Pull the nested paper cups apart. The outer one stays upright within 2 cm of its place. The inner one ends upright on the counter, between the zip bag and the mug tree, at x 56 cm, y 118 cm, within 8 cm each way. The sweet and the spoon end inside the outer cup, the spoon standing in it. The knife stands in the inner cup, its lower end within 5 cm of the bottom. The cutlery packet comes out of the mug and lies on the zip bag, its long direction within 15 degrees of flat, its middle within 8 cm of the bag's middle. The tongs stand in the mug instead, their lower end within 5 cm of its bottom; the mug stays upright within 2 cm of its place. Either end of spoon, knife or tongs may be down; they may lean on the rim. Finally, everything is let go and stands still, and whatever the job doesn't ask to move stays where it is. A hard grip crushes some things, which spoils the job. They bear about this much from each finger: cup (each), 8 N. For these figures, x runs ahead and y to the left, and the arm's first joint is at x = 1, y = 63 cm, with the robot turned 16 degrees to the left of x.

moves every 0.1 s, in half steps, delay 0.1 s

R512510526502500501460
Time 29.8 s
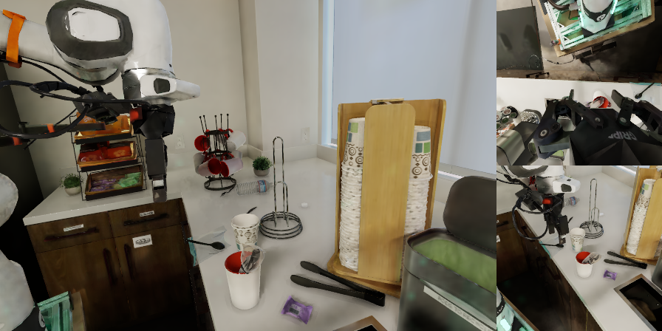C515 R455544360500598482471517594088e347464323

R523520551503500499460
R535528577504500500460
R531526573504500500460
R537526578506500501470
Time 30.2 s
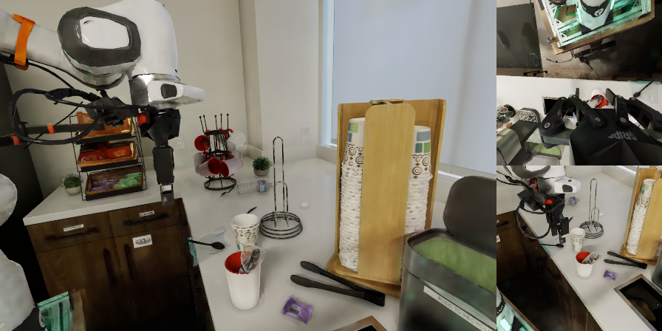C515 R457546364500598483470517594066e349463324

R541526583506502501479
R543528591506502501489
R535522577506502501500
R536524580506502501500
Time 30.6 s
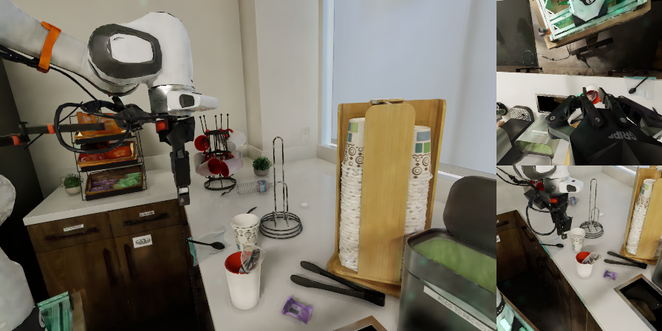C515 R462550375500599484469515594035e359458328

R540526585506502501500
R542528593507502500500
R534522579506502501500
R535524582506502501500
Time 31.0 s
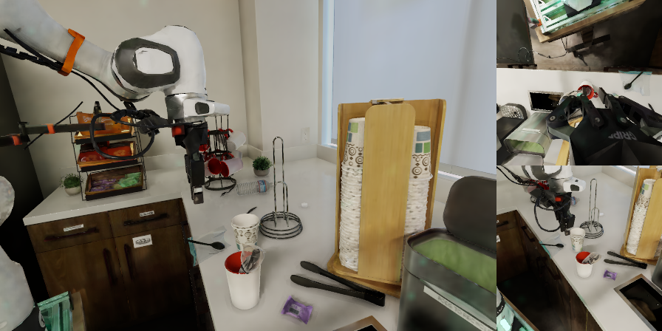C515 R467554385501599486468513594036e368455333

R539526587508502502500
R544528594509502501500
R534524579506502501500
R535526582506502501500
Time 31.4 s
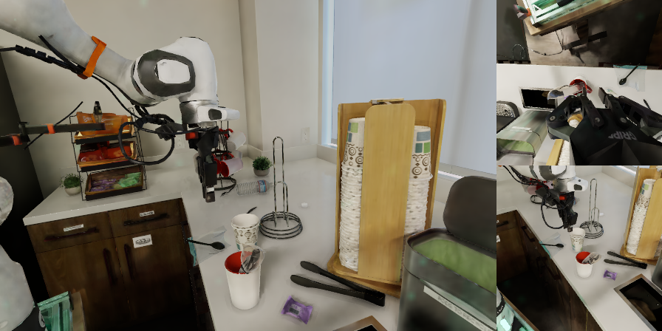C515 R472558396501599489468511594036e377454338

R537528586508502502500
R541530595509502501500
R534524579506502501500
R535528582506502501500
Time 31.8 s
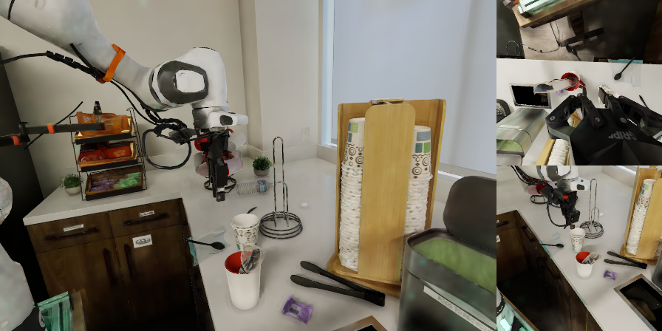C515 R476562406500600491467509594036e386453344

R537530586508502502500
R542532593509502501500
R535526577509504501500
R535536577508504502500
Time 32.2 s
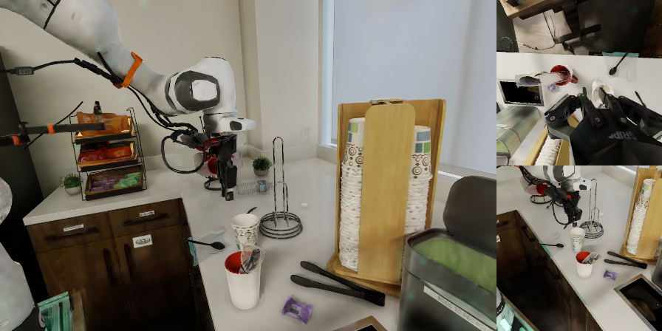C515 R481567416500600493467507594036e395455350

R534542579508502502500
R535548582509502501500
R529542571507502500500
R522546556506502501500
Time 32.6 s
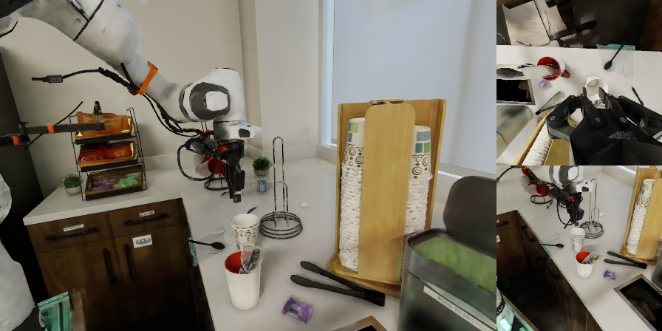C515 R485572424500600495466504594036e403457354

R517544541504502500500
R515542530
R513536524505502499500
R511530521
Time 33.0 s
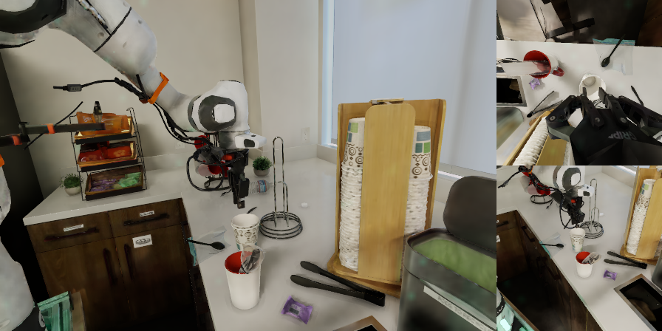C515 R487580431499600497466502594036e410460359

R509522520
R509518517
R507516516
R507516516
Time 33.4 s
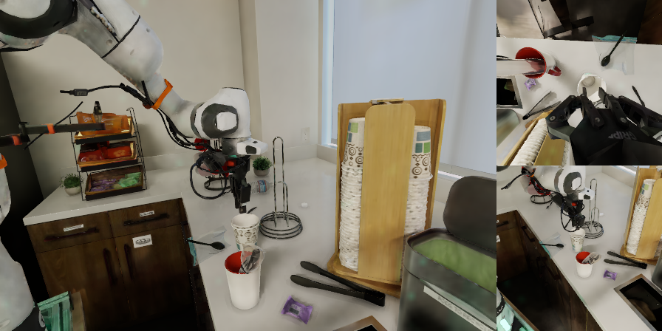C515 R488584432499600498466501594036e412461361

R507516516
R508512514
R506506513
R507502511
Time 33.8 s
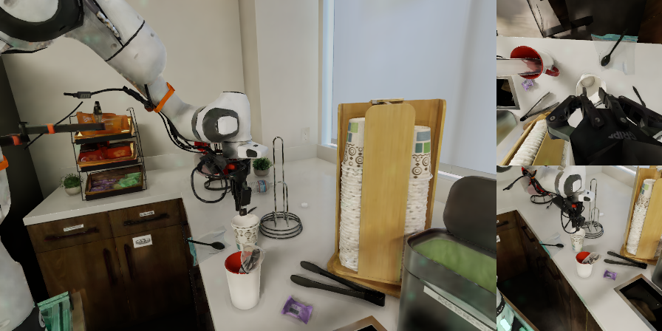C515 R488586433498600499466501594036e414462361

R506498509
R506498509
R506498509
R505498508
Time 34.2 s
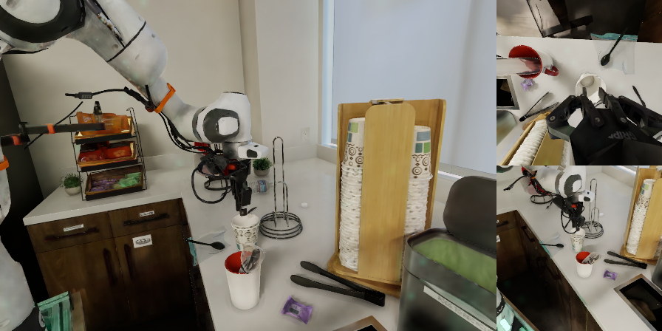C515 R488586433499600499467500594036e414462362

R502500504
hold
hold
hold
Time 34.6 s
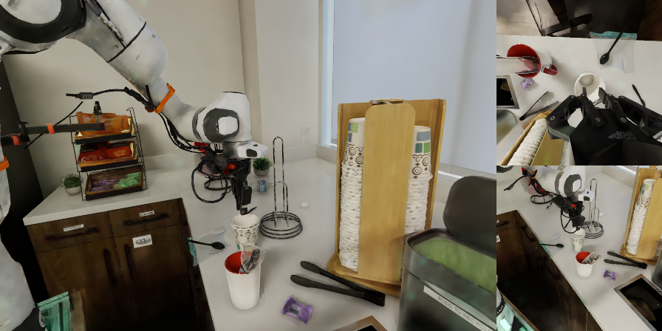C515 R489586434500600499467501594036e414462362

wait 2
R503506499
R504510500
R506514501
R506516501
R508518502
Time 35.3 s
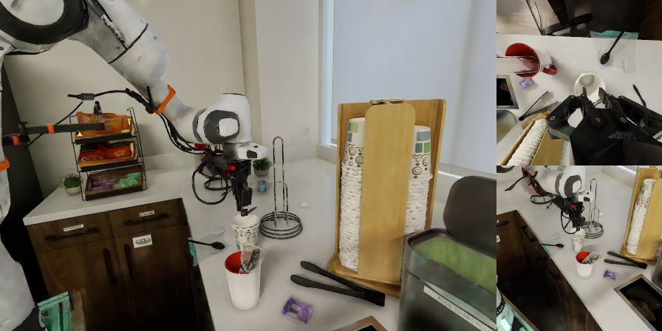C515 R489587434500600499467501594036e415462362

R508516502
R509518501
R509518501
R509516501
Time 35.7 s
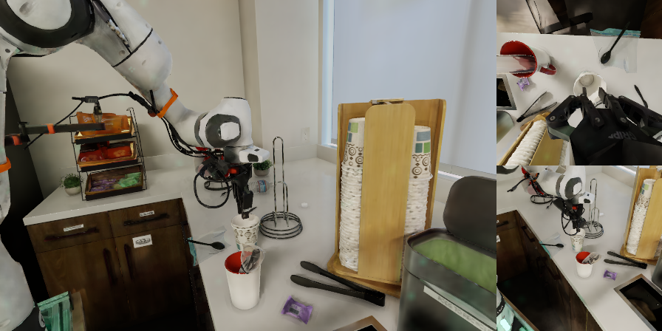C515 R489590435500600499467501594036e416463363

R508516498
R507516497
R505514496
R505514496
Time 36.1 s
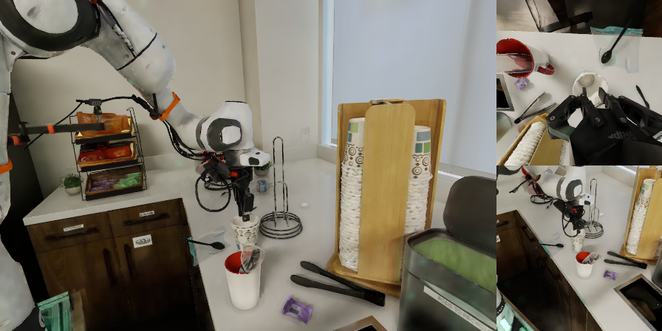C515 R490592435500600499467501594036e418464364

R503516495
R503514495
R502516492503500499512
R502516492503500499512
